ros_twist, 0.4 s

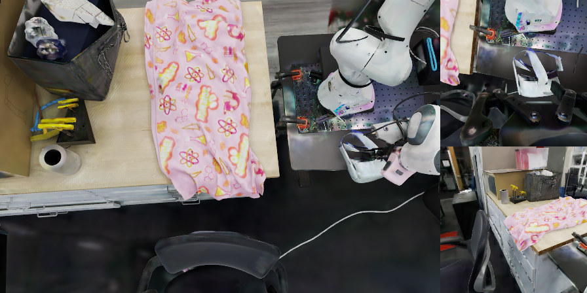R -29 269 457, 7 -29 -95, -99 -11 -4, 88. Camera 503 486 1621, -2 -22 -97, -100 7 0

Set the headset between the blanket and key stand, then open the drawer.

twist: {linear: {x: -0.112, y: 0.015, z: -0.057}, angular: {x: -0.07, y: 0.01, z: 0.39}}
gripper: {position: 0.088}
